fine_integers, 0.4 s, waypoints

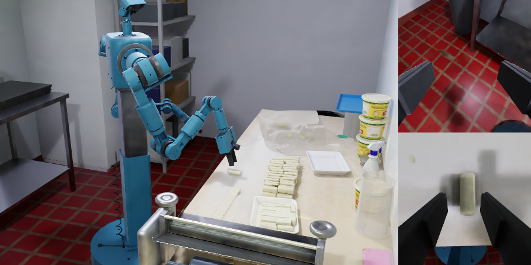R 390 -412 58, 23 -19 -95, -66 -75 -1, 36. L 519 420 -71, 72 1 -69, 0 -100 -1, 72. Base. Head -46 49. Camera -394 -2076 876, 32 88 -34, 94 -35 0
39032,-41185,5828,28183,-10708,4349,3634,51850,41986,-7133,-28806,140,-12222,7200,0,0,0,-7998,8497

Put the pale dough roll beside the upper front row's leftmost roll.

39381,-41863,4658,28170,-10711,4289,3411,51849,41980,-7140,-28818,131,-12204,7200,-7,-7,-5,-7984,8486
